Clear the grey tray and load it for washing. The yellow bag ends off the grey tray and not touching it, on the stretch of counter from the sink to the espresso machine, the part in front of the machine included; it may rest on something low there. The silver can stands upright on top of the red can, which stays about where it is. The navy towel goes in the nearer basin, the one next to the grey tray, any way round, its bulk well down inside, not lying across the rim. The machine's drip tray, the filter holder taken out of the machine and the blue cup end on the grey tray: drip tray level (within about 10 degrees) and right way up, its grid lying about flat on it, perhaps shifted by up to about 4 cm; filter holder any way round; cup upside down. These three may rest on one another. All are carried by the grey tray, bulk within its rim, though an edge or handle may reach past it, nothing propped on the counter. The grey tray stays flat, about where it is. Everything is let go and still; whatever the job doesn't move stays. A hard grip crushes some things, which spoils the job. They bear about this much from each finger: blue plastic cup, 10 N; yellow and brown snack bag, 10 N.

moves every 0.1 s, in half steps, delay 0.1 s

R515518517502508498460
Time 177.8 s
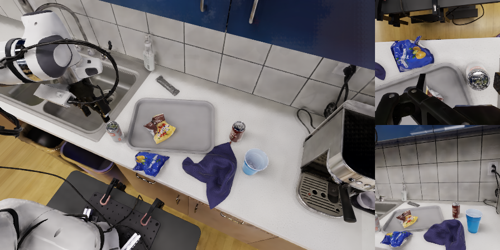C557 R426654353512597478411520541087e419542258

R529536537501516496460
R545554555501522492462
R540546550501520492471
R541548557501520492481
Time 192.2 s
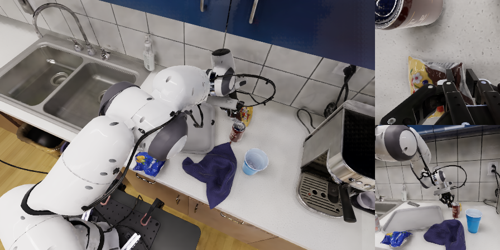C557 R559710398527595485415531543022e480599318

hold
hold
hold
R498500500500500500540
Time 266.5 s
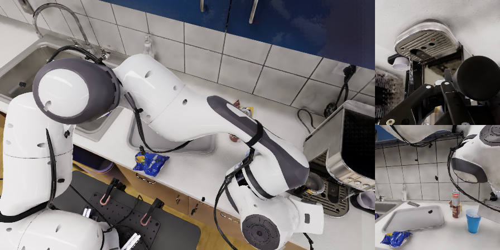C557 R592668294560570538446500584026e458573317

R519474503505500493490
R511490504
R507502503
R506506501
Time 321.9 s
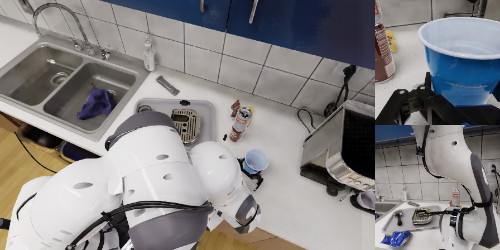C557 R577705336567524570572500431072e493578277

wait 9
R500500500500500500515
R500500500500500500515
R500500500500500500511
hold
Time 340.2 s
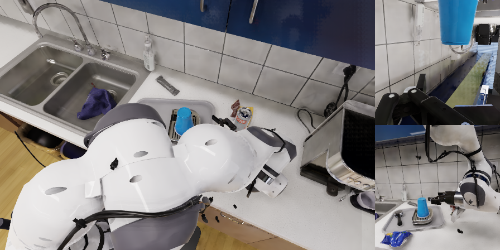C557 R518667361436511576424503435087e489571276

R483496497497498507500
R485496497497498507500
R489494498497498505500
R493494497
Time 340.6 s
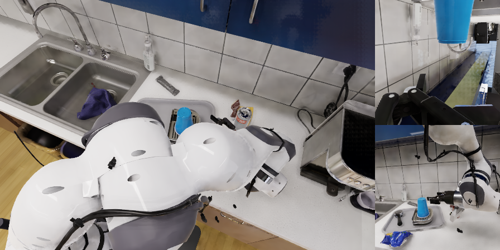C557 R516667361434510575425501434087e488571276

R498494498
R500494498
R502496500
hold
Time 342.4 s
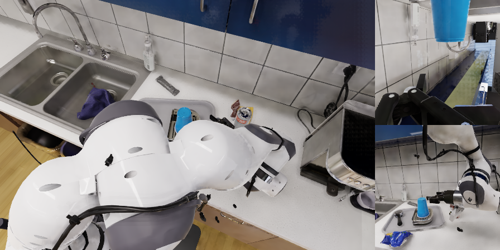C557 R516666361434511574425500434087e487570277

done
